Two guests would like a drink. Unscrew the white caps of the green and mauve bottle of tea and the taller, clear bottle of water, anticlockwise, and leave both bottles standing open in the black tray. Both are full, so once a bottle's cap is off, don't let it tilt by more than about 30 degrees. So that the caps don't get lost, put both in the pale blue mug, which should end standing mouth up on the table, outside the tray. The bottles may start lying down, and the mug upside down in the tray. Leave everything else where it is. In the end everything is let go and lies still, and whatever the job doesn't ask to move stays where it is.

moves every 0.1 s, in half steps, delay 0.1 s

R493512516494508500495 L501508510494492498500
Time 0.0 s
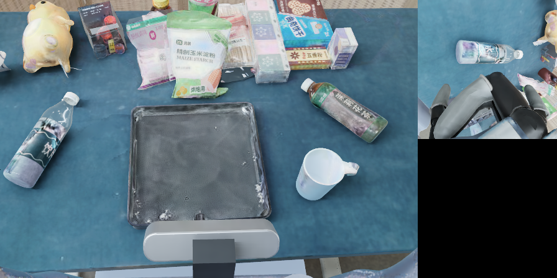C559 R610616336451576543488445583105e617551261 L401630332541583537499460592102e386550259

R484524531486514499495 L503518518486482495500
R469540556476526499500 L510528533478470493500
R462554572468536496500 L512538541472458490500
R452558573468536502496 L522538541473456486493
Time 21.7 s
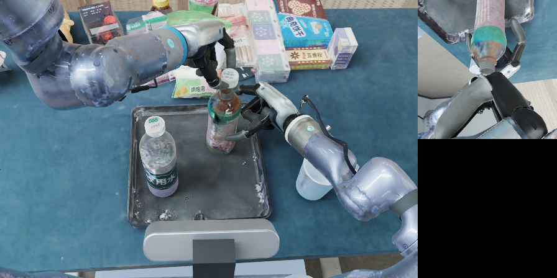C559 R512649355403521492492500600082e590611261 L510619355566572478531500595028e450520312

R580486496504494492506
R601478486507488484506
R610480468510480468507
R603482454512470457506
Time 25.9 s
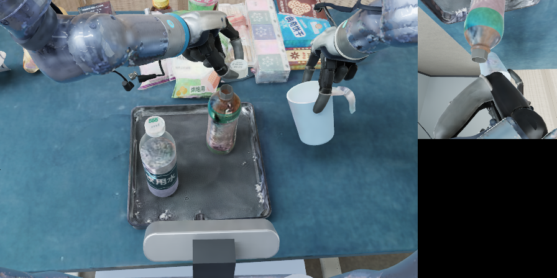C559 R545625355458581459505546588073e581528308 L516615361581551472524514596028e444522312

R458442534476530467490 L531478550448478457490
R467456522481524475490 L538482542444482459490
R475470509487516483490 L551484527440486459490
R492486502492508492490 L566504496456494471490
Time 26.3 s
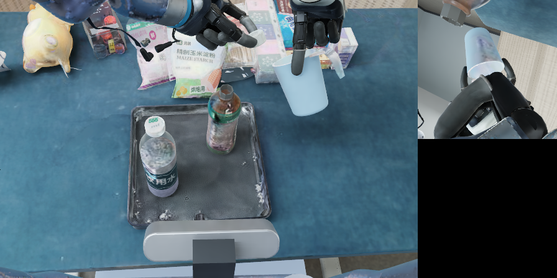C559 R539616361466583455527554580073e561529317 L523610370595517473519540590028e440528315

R496496500 L578520470473500482490
L562524463484502491490
L539518476
L517510491500500500519
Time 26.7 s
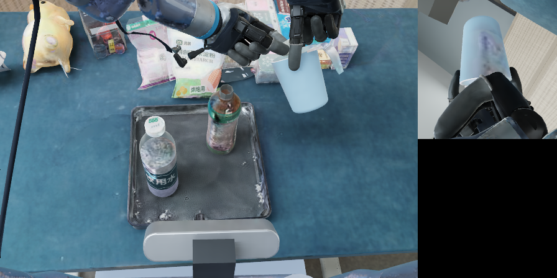C559 R538615362467583455530555578073e557531318 L536613366596500472523553582028e446534318

L506506494500500500519
L500502500500500500514
L500504498500500500505
hold
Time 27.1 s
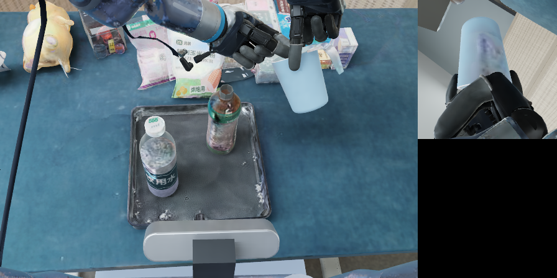C559 R538615361467583454530555578073e557531318 L537613365596500472523553582034e447534318

hold
hold
hold
hold
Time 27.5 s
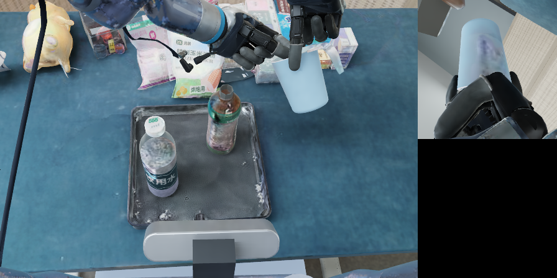C559 R538615361467583454530555578073e557531318 L537614365596500472523553582034e446535318

hold
hold
L483492511
L469484520
L435480516516512505505
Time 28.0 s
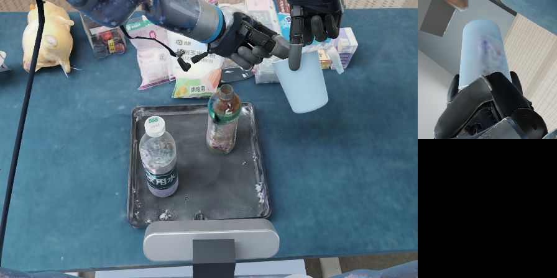C559 R538615361467583454530555578073e557531318 L534612366596500472524553581034e442535318

L410484499530524510505
L407488481536534510508
L416488463537542510507
L425490450538546508508
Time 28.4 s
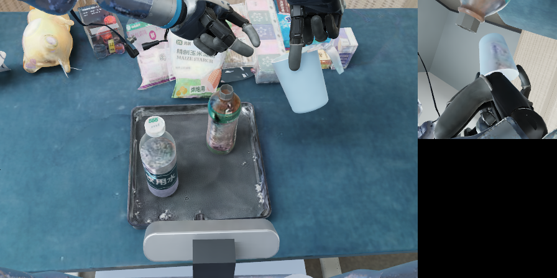C559 R538615361467583454530555578073e557531318 L516611362585518450542534584038e426537314

L427492446536546506507
L431492440534548504509
L431490438536548504508
L430490434534550504509
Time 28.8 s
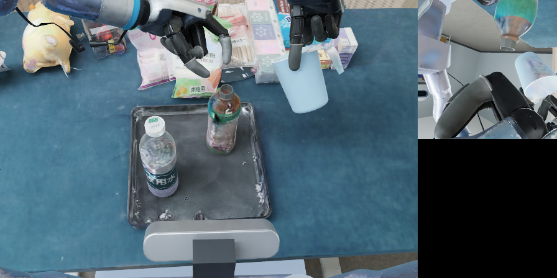C559 R538615361467583454530555578073e557531318 L501610350561539432570514570045e410543306

L426490432534550504507
L424496432532548502508
L422504430528544502507
L445518451516528501506
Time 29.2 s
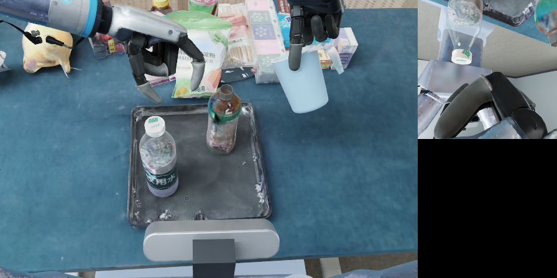C559 R538615361467583454530555578073e557531318 L485610336534559427590501543051e401547298

L467528472508514500500
L489518487502506500500
L496504496
hold
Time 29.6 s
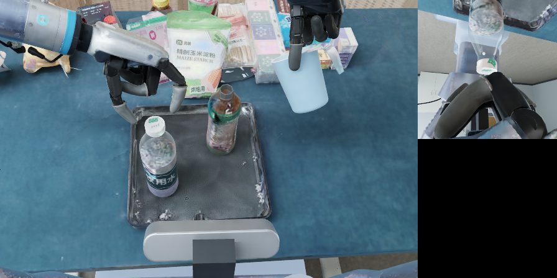C559 R538615361467583454530555578073e557531318 L481613332529562427593500537052e398550295

hold
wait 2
L500520498
L500540498
L500546500500500500490
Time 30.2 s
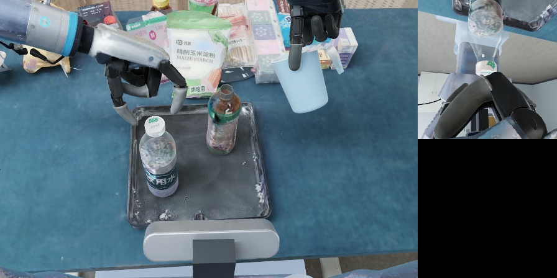C559 R538615361467583454530555578073e557531318 L482617332529561426593500536052e398552296

L500542502500500500490
L498524500500500500460
L498508500500500500460
L500500502502500500476
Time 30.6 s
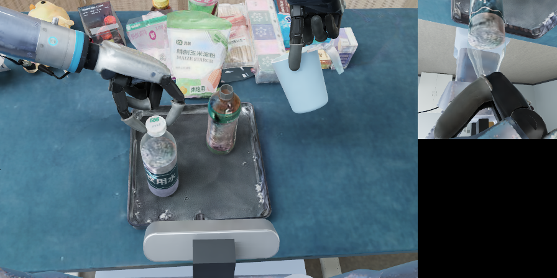C559 R538615361467583454530555578073e557531318 L482622332529561426593500536029e398556296

L500500502502500500476
L498500502500500500476
L498500502500480500490
L500500500500462500490
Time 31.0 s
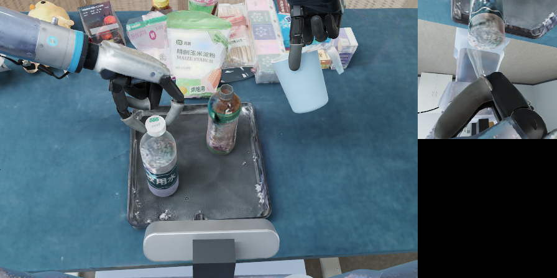C559 R538615361467583454530555578073e557531318 L482622332531561427592500539029e397556295

L496502502502450500490
L496502504502446502490
L494502504500450502490
L492502504502454502490
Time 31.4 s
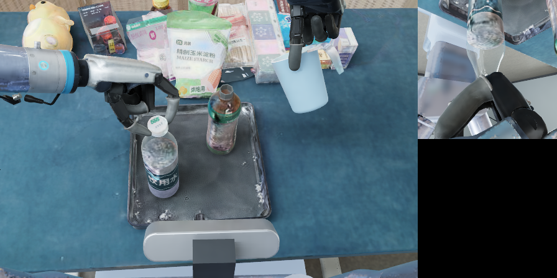C559 R538615361467583454530555578073e557531318 L482622332556561444571500570029e391551283

L494494504500472502490
L494484504500490502490
L496466504
L498454502
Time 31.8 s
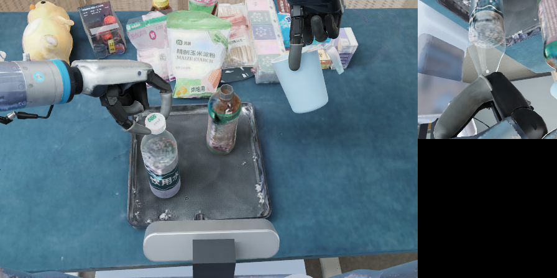C559 R538615361467583454530555578073e557531318 L481618332562561451562500579029e390546279

L498472502
L500492500
hold
hold
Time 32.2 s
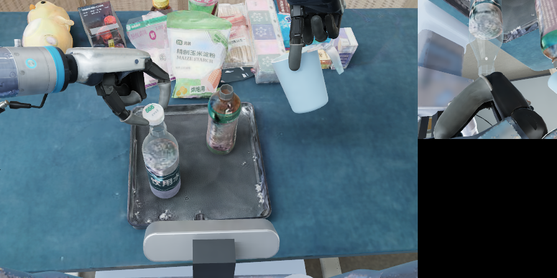C559 R538615361467583454530555578073e557531318 L481615332562562451562500579029e391541280

L516490509490496495490
L531482520482490491490
L557478547471478486490
L578478568457468482490
L590486581453466481490
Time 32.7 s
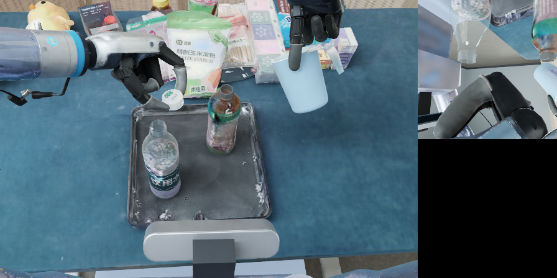C559 R538615361467583454530555578073e557531318 L493610341576542450549513586029e400536292

L594494581451466481490
L598500582453468481490
L600502580455470483490
L602506574459474486490
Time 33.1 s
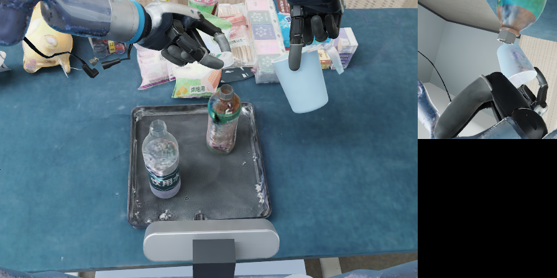C559 R538615361467583454530555578073e557531318 L513608359592513463530538587029e422531309

L606508570463478488490
L595520529476488493490
L583530491490498497490
L555528479
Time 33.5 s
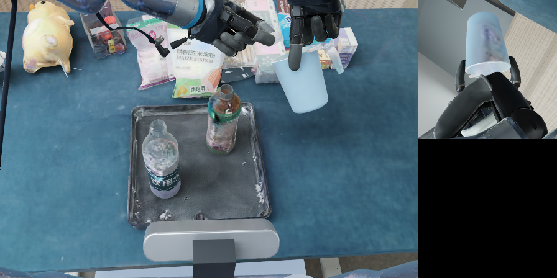C559 R538615361467583454530555578073e557531318 L530610367596501472524552582029e443532317

L533518484
L514508493500498500518
L506502496500500500518
L502498502500500500513
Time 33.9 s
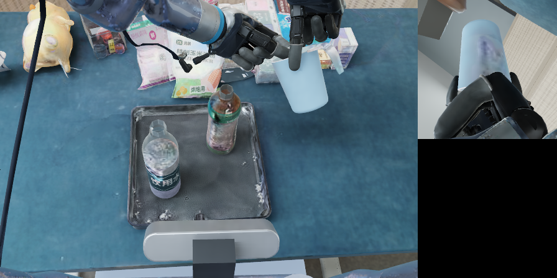C559 R538615361467583454530555578073e557531318 L536614365596500472524553581031e447534318

L502500500500500500505
hold
hold
hold
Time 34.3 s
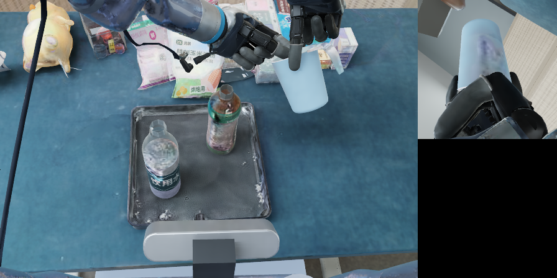C559 R538615361467583454530555578073e557531318 L537614365596500472524553581034e448534318

hold
hold
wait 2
L479490513
L461480526
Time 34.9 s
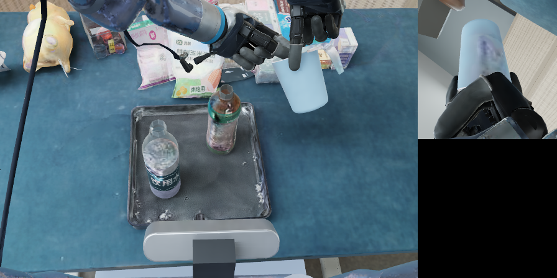C559 R538615361467583454530555578073e557531318 L536613365596500471524553581034e445533318

L416472533504496502500
L386466528504494502500
R504510492504496506490 L401470509500498500500
R511520487507490512490 L435476488498504498500
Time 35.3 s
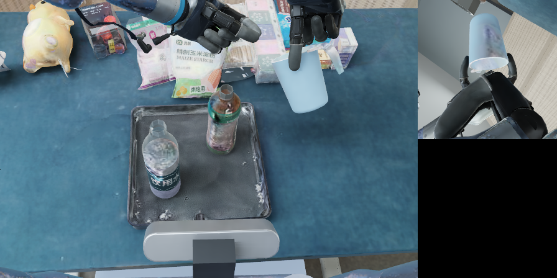C559 R538616361466583455528555579073e561530317 L517607370597502474521552583034e436530315

R523534477515480521490 L471486482496504498540
R528544469520474529490 L490494495498500500540
R532548462522472531490 L500498498500500500540
R532548464524470533490 L500500498500500500529
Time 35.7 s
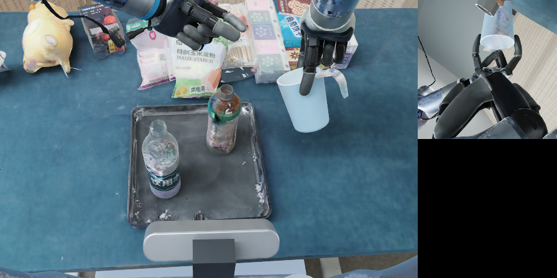C559 R542623355459581459509549587073e577527311 L514606368596500473523553582075e432528313

R530546462520470531490 L498500500500500500515
R528544462519472527490 L498498502500500500506
R526540461519472525490
R526540459519474525490
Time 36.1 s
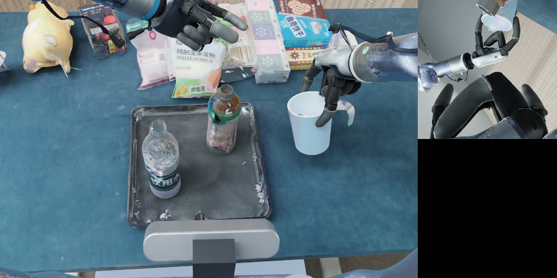C559 R548633347448577462482534592073e599532296 L513606368596500472523553582095e432528313

R529540454523476525490
R529540448525476527490
R533548444527478526490
R535554442527480524490
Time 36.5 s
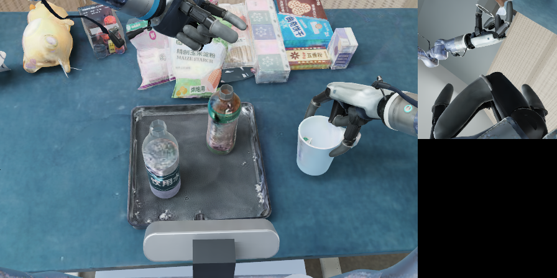C559 R556643337441573465458509590073e615557267 L513606368596500473523553582095e432528313

R516558461515490515490
R501558482506498506490
R492540496
R496530498
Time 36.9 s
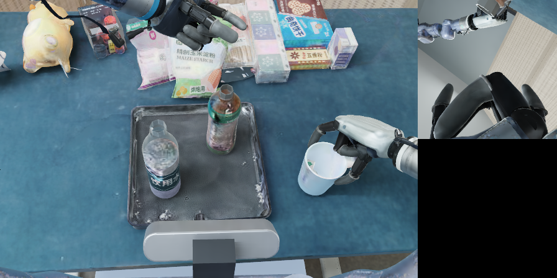C559 R558654332437571468454500589073e614577248 L513606368596500473523553582095e432528313

R496514500
R496502498
hold
hold
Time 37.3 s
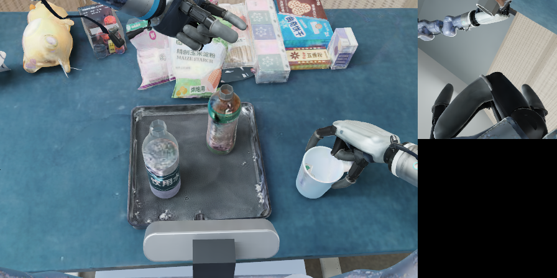C559 R558656332437571468454500589073e613580247 L513606368596500473523553582095e432528313

R498500500500498500536
R498500500500498500536
R500500500500500500523
R502500500500500500506
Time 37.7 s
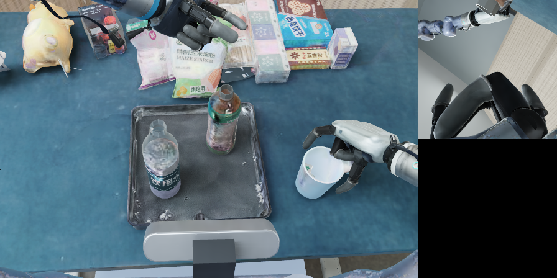C559 R558656332437571467454500589096e613580247 L513606368596500473523553582095e432528313

hold
hold
hold
R512482505
R521466511
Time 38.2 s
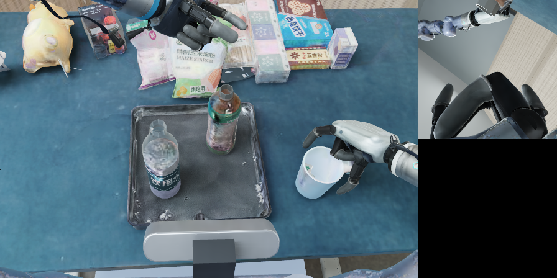C559 R558656332437571467454500589096e613578248 L513606368596500473523553582095e432528313

R537440522
R545422525
R539434522
R527452516
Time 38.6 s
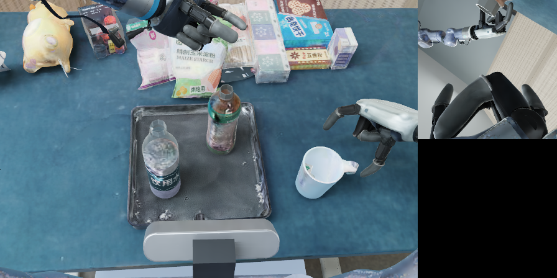C559 R567642337437571468454500589097e616568249 L513606368596500473523553582095e432528313

R512476507
R504492504
hold
hold
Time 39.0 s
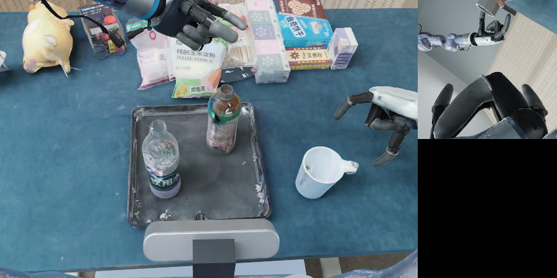C559 R569639338438571468454500589097e617564250 L513606368596500473523553582095e432528313

hold
hold
hold
hold
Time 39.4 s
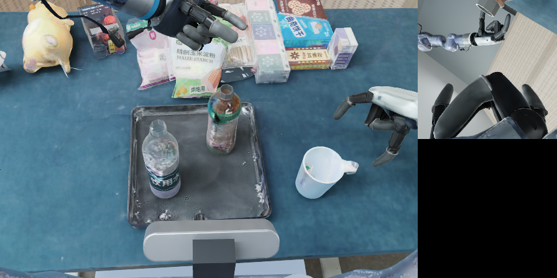C559 R569639338437571468454500589097e617564250 L513606368596500473523553582095e432528313

hold
hold
hold
hold
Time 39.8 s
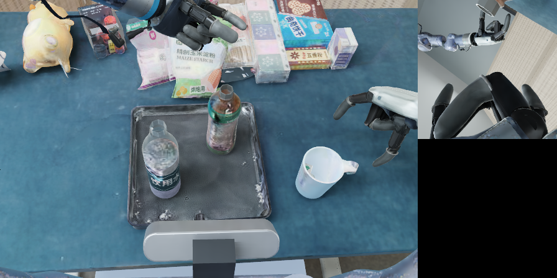C559 R569639338437571467454500589097e617564250 L513606368596500473523553582095e432528313

hold
hold
hold
hold
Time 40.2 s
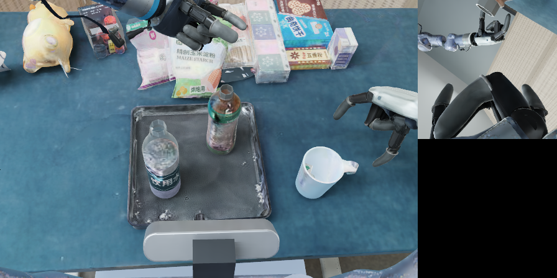C559 R569639338437571467454500589097e617564250 L513606368596500473523553582095e432528313

done
